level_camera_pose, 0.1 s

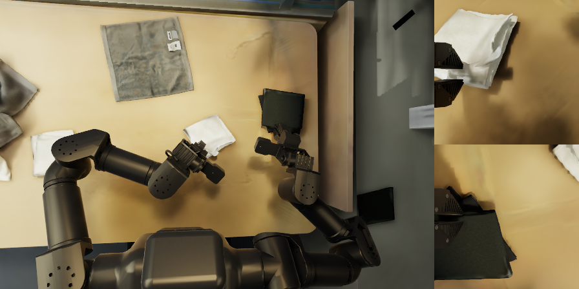R 391 1004 71, 10 90 43, 20 -44 87, 9. L 74 1007 -7, 17 97 19, -63 25 -73, 15. Camera 1062, 14 99 1, 99 -14 0
R598751268510590543520456587009 L518752248517597519437525427015

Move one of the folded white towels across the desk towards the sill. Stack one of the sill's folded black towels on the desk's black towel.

R598751268510590543520455587040 L518752248517597518436525427040
